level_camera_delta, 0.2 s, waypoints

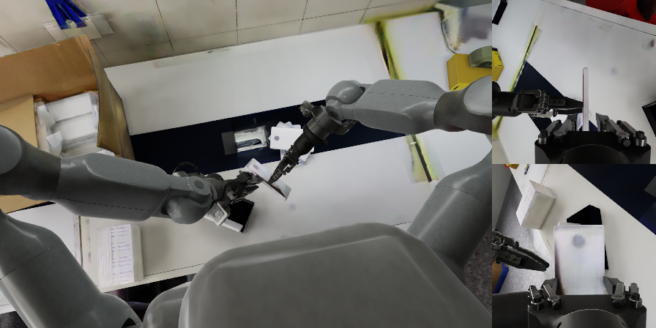R 78 912 226, -58 62 -52, 30 76 58, 72. L 36 869 200, 58 76 29, -54 63 -56, 30. Camera 1081, 0 96 28, 100 0 0

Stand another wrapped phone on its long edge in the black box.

R497493493500500500487 L500500500500500500501
